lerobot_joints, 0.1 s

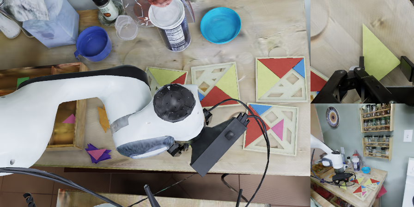R joints 87 37 -87 -164 75 140 -119, 300 -100 16, 1 3 -100, -76 66 1, 59. Camera 144 -205 856, 28 24 -93, 7 -97 -23
{"j1.pos": 86.5, "j2.pos": 36.5, "j3.pos": -87.4, "j4.pos": -163.8, "j5.pos": 74.8, "j6.pos": 140.0, "j7.pos": -119.4, "grip.pos": 67}

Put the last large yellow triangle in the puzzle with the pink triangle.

{"j1.pos": 86.7, "j2.pos": 39.2, "j3.pos": -91.1, "j4.pos": -163.5, "j5.pos": 71.2, "j6.pos": 137.9, "j7.pos": -109.9, "grip.pos": 56}
